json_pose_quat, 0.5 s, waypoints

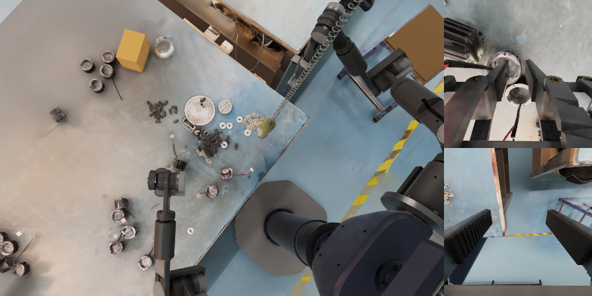R 447 -418 115, -6 -1 -100, -2 -100 1, 74. L 565 189 42, 0 0 -100, -65 76 0, 25. Camera 398 109 1376, 8 -11 -99, -76 -65 1
{"right": {"position": [0.447, -0.418, 0.115], "rotation": [0.005, 1.000, -0.008, -0.029], "gripper": 0.074}, "left": {"position": [0.565, 0.189, 0.042], "rotation": [0.002, 0.344, -0.939, 0.001], "gripper": 0.025}}

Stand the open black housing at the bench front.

{"right": {"position": [0.448, -0.420, 0.115]}, "left": {"gripper": 0.000}}
